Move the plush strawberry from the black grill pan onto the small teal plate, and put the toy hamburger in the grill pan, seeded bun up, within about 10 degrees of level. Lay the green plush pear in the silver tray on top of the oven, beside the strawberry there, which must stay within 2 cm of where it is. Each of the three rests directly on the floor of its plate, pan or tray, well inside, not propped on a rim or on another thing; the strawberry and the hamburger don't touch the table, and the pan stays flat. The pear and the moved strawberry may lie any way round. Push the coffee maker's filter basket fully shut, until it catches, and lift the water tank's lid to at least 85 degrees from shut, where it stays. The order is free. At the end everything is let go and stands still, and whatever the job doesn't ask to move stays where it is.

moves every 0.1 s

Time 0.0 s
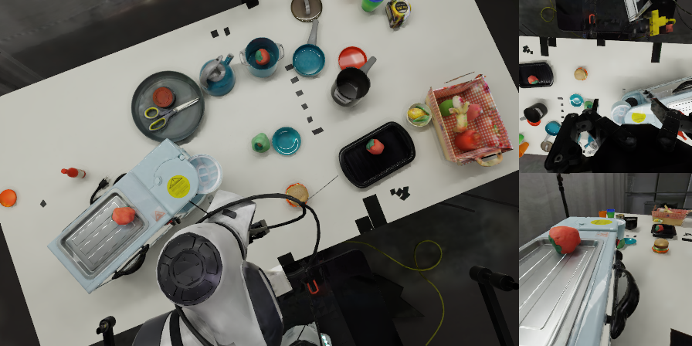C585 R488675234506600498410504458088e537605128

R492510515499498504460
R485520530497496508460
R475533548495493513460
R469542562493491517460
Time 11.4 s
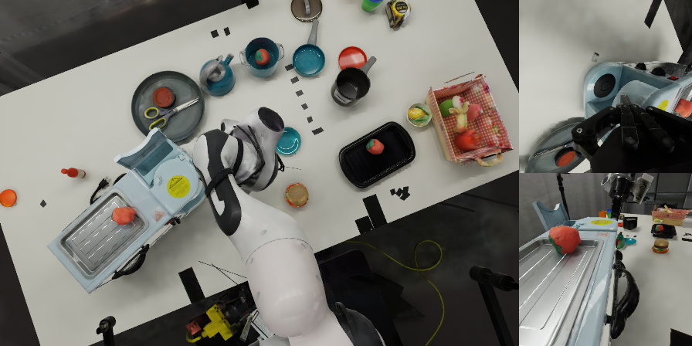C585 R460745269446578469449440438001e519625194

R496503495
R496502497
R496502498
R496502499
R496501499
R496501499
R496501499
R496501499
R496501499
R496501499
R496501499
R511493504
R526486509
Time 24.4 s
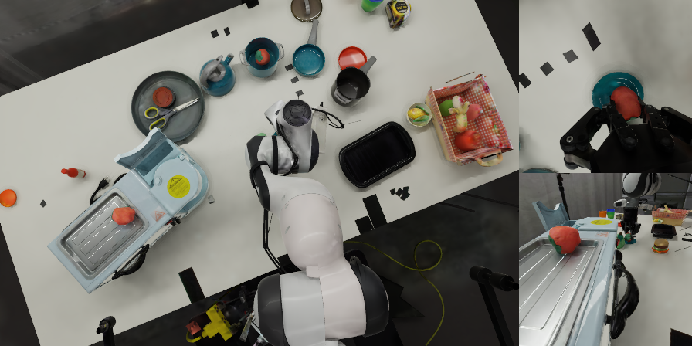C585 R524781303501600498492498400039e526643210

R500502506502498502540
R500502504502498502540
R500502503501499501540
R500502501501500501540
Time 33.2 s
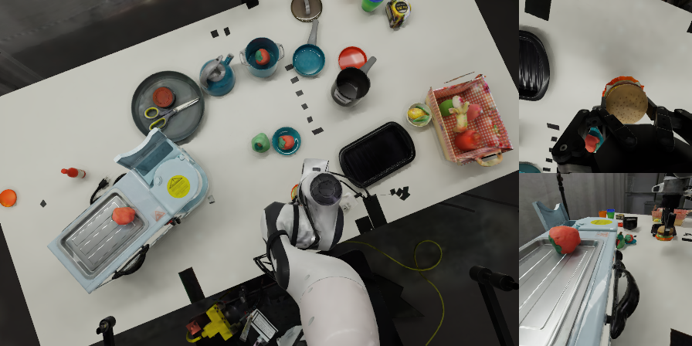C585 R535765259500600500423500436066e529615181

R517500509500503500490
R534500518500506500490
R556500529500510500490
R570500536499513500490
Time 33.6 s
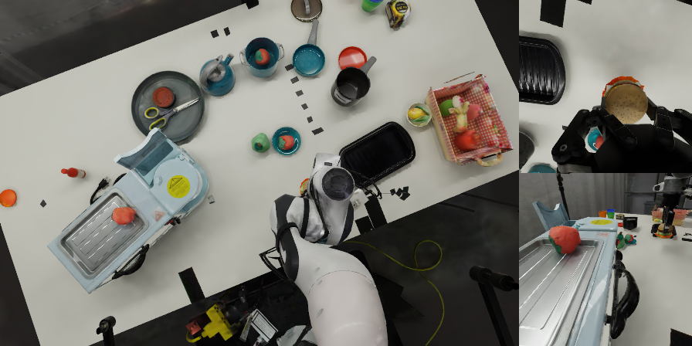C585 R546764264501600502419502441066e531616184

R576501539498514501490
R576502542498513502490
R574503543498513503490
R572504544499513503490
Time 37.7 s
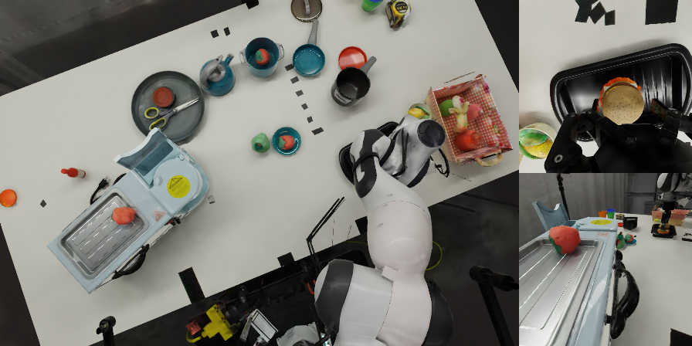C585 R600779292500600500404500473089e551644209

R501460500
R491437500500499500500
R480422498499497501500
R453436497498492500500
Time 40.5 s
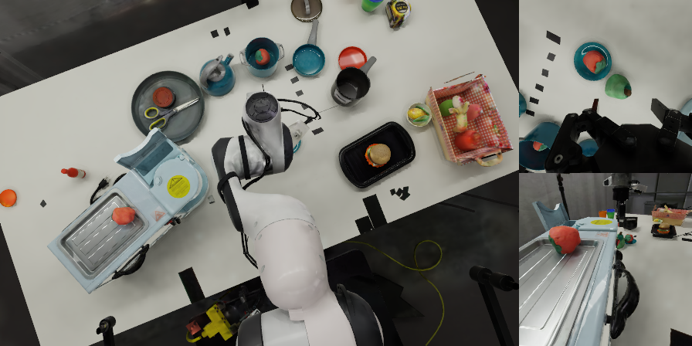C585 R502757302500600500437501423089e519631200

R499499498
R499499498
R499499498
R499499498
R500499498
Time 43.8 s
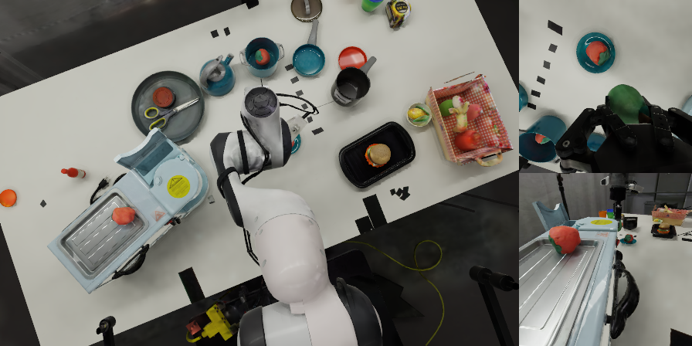C585 R500757305499600502437501422054e519633202

R503495480497500499490
R503497484
R502495489
R501494495
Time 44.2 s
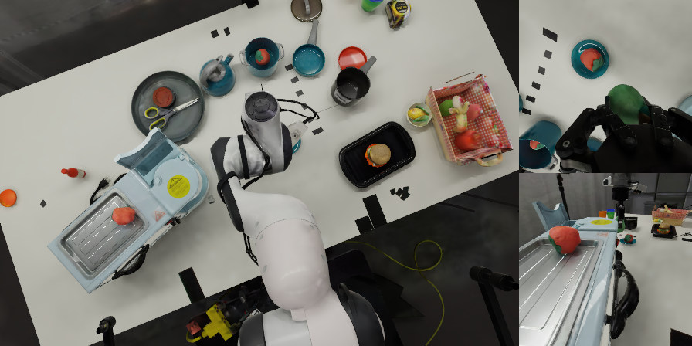C585 R501757301499600500437499422054e520631200

R501495499
R501497501
R501500502
R501502502
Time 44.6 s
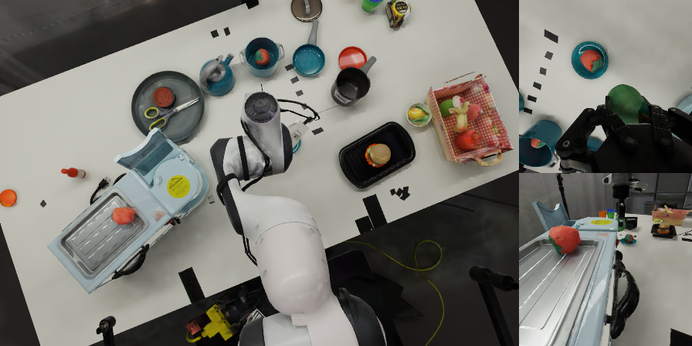C585 R501755300499600500437499422054e520630199

R501502502
R500502502
R500502502
R499502502
R499502502
R499502502
R499502502
R493485498500499499490
R486469493
R477446487500497500490
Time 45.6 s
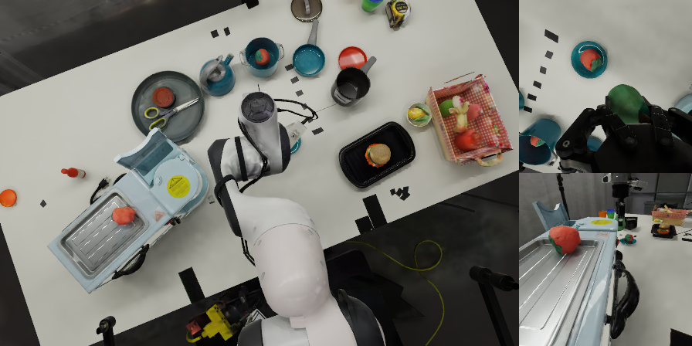C585 R499753300500600500438500422054e519629197

R471427481500496500490
R465418475500495501490
R461417470500494501490
R455427464500494501490
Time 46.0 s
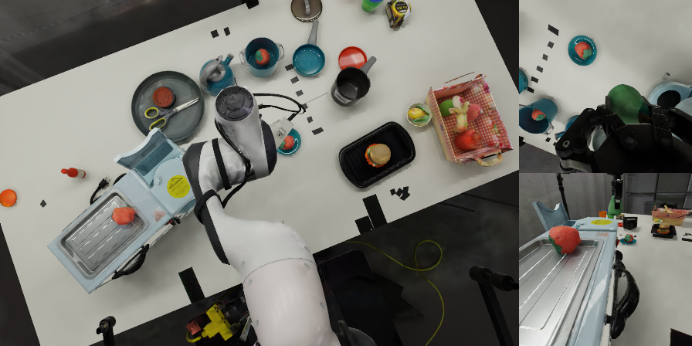C585 R488731295500600500442500418054e518621188

R451437459500494500490
R445452454500494500490
R441463451500494500490
R437476448500494500490
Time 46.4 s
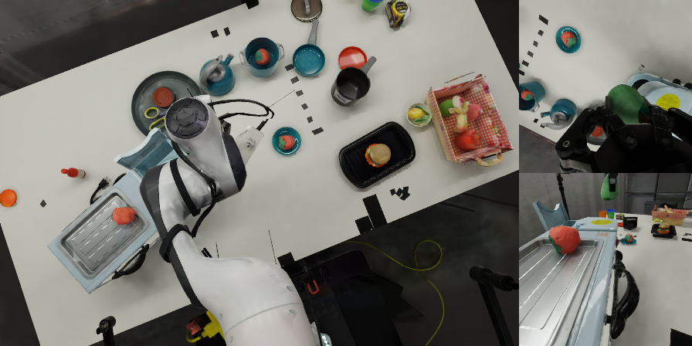C585 R470716283500600500448500415054e517615178

R436485447500494500490
R435492448500494500490
R436495448500495500490
R436497449500495500490
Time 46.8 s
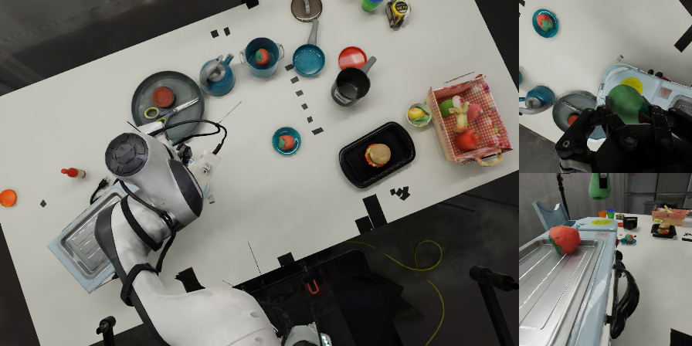C585 R448713268499600500453499412054e513613173

R436497450500495500490
R435497451501495500490
R434497453501495500490
R433497455500495500490
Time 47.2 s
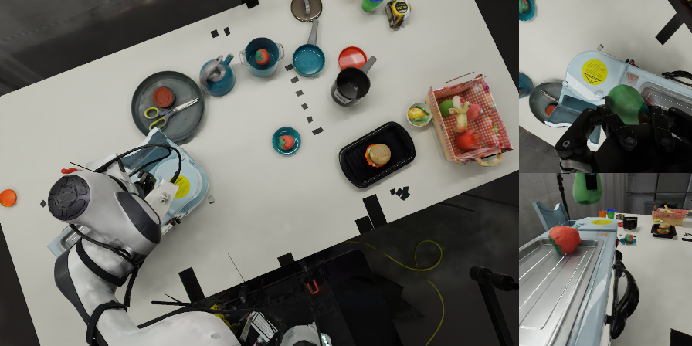C585 R427713252500600500458500409054e509614170

R430497457500495500490
R428498459500495500490
R426499461499495500490
R427504462499495500490
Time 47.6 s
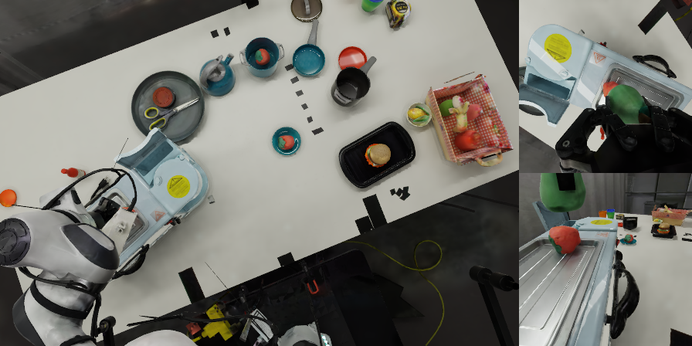C585 R407713237500600501463501407054e502616170

R429509465499495500490
R443521474499496500490
R456531483499497500490
R472540494
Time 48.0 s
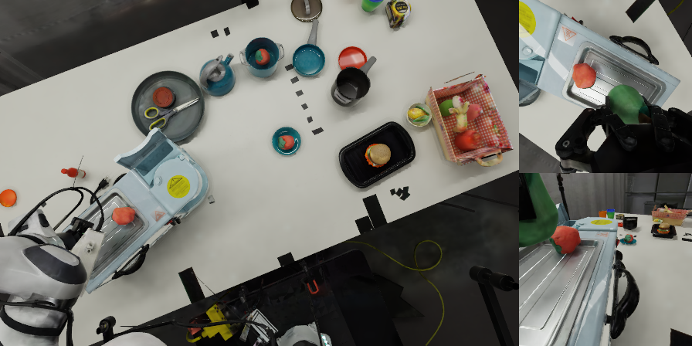C585 R392719227501600501467501406054e494621172

R481544501
R486536504
R489526504
R491514504
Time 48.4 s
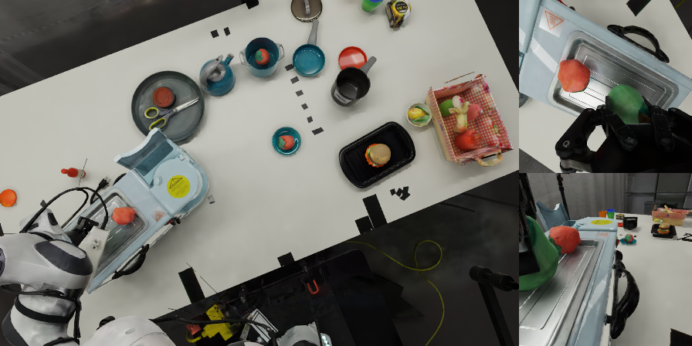C585 R390730227502600500467501405054e490625175

R492506503
R493502503
R493501503
R493501503
R494502503
R494502503
R494501502
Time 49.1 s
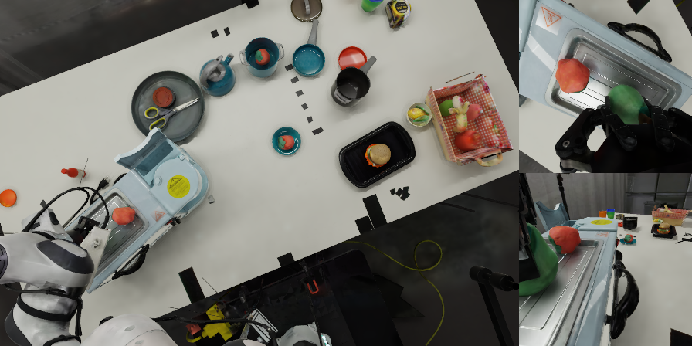C585 R389731227501600500467501405054e489626176

R495501502500500502535
R498501500500500502535
R499501500500500501535
R500500499499500501527
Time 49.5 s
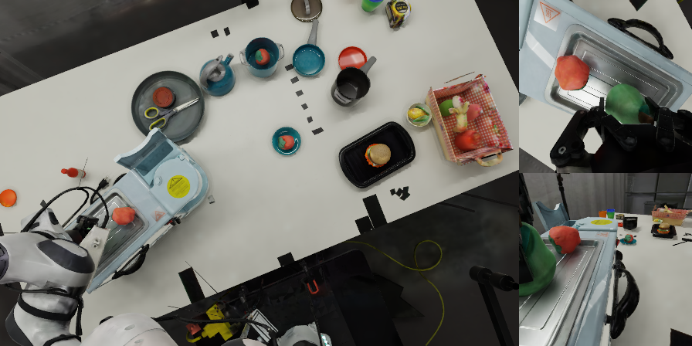C585 R388732228500600501467501405076e489626176

R501500499499500500518
R501500499499500501508
hold
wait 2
R501500498
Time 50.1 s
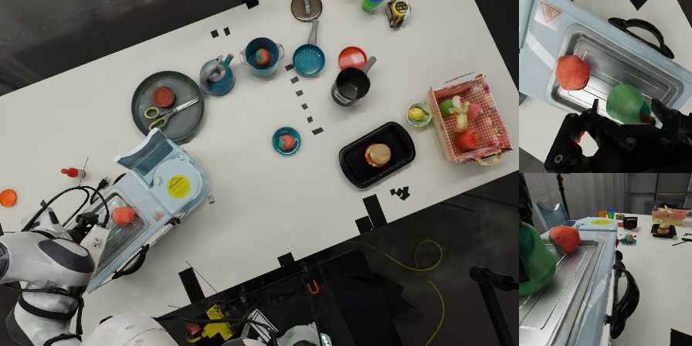C585 R388732228500600501467501406089e489626176

R501500497
R501500497
R500499497
R500498498
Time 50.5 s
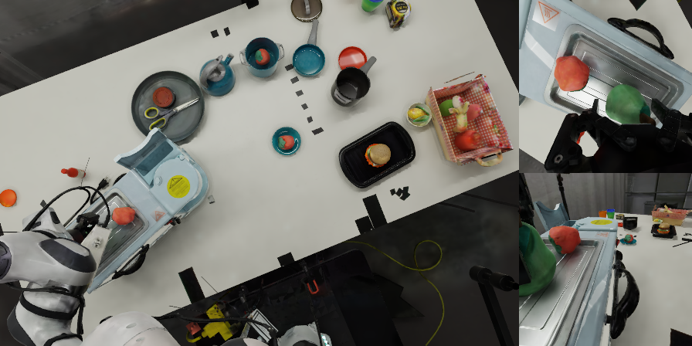C585 R388732228500600500467500406089e490626176

R501498499
R501498499
R501498500
R501482500
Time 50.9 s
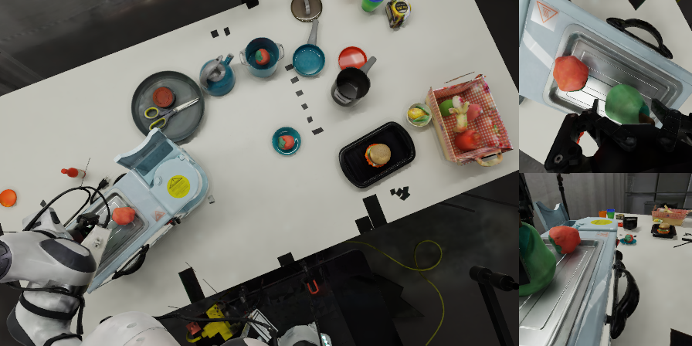C585 R388732228499600500467499406089e490626176

R501465500
R502445500
R503431499
R503429499
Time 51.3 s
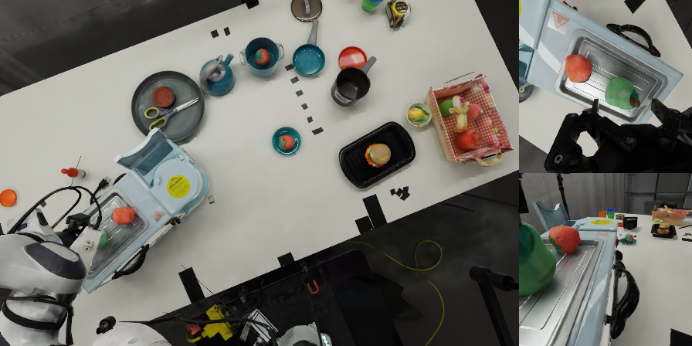C585 R388718228498600500467500406089e493622173

R502433499
R501456500
R501477501
R500494502
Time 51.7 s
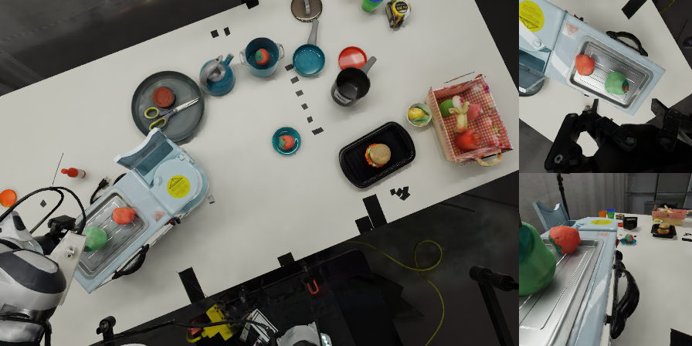C585 R389704227497600501467500405089e495620170

hold
R500502502
R500501502
R498501502
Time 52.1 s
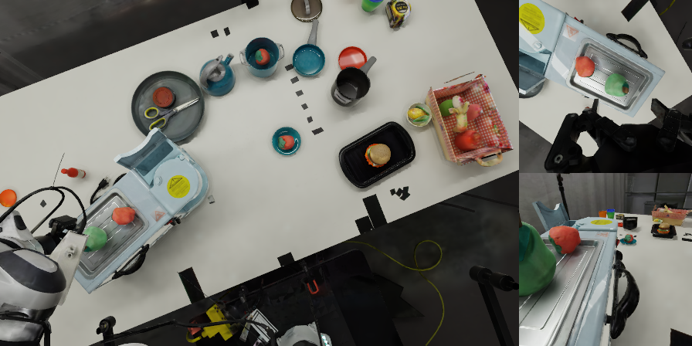C585 R389704227499600500467500405089e495620171

R497500502
R497500502
R498500501
hold
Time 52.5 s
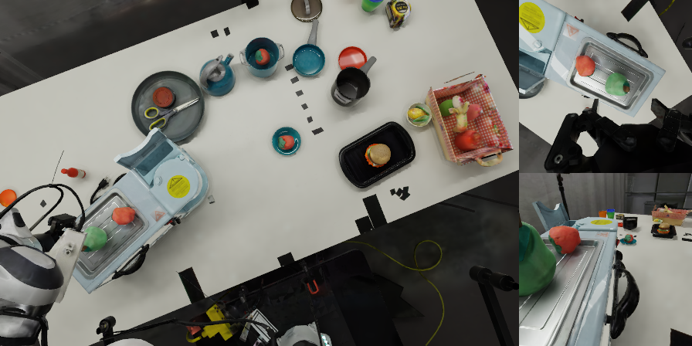C585 R389704228499600499467499406089e494621172

hold
hold
hold
hold
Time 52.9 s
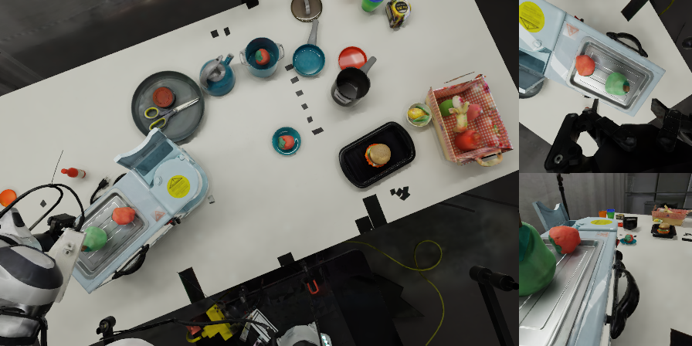C585 R388704228499600499467499405089e494621172

hold
hold
hold
hold
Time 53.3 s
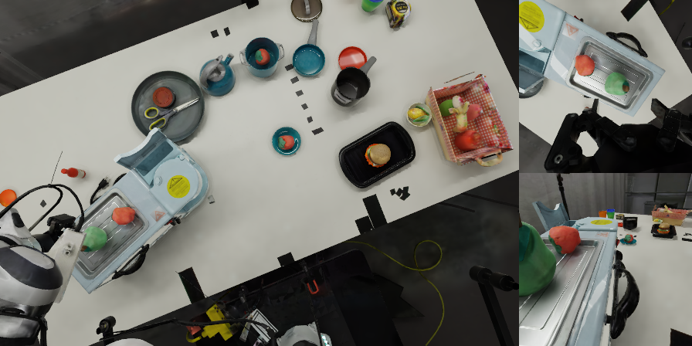C585 R388704228499600499468499405089e494621172

hold
hold
hold
hold
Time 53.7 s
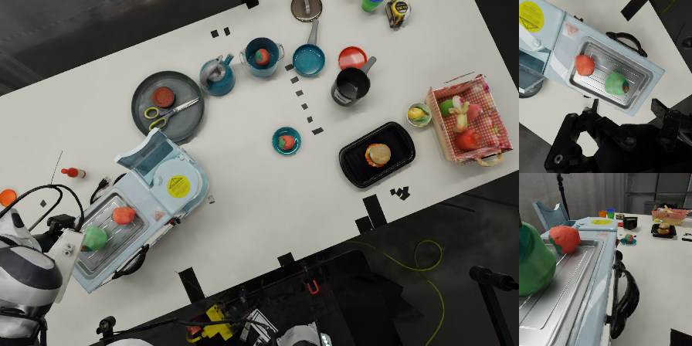C585 R388704228499600499468499405089e494621172

done
